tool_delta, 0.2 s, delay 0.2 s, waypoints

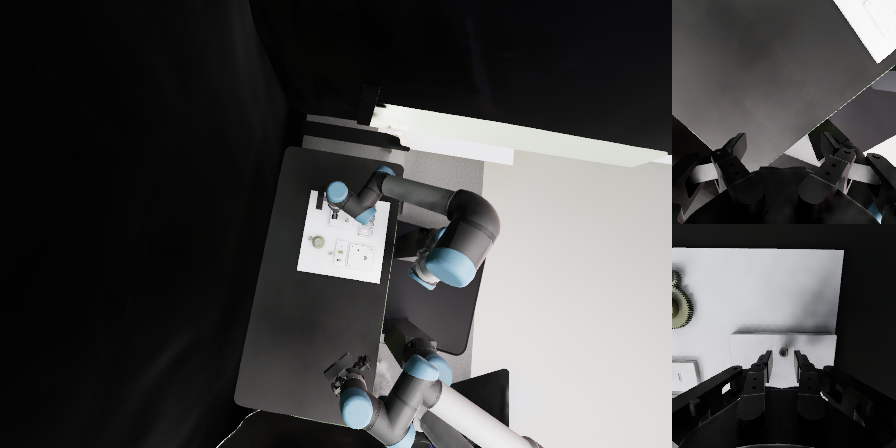R 6 1227 255, 0 100 0, 15 0 99, 26. L 52 1001 -349, 1 100 -2, 78 1 62, 85. Camera 1293, 0 99 15, 100 0 0

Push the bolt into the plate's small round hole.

R501501515500500501501 L500500500
